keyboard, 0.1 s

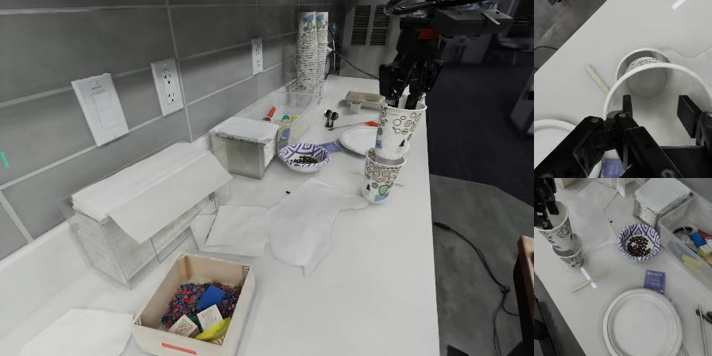R 275 188 542, 1 100 -1, -92 0 -39, 48. Camera 413, -1 54 84, 100 1 0

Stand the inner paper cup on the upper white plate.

> d4 r8 w14 q2 x1
